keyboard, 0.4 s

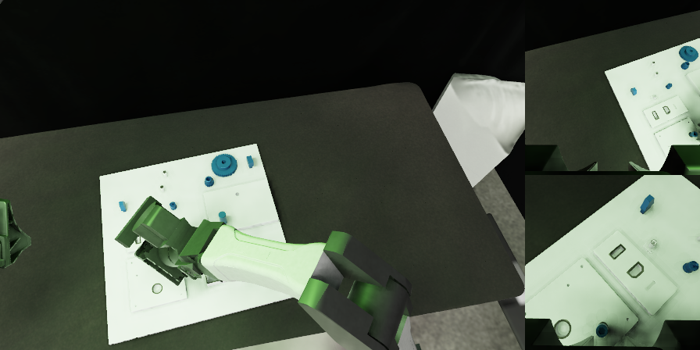R -174 790 258, -50 82 28, 48 0 88, 34. L -407 619 240, 13 73 68, 99 -3 -16, 35. Camera 827, 0 86 51, 100 0 0

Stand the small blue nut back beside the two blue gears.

R> f10 k1 l1 L> x1
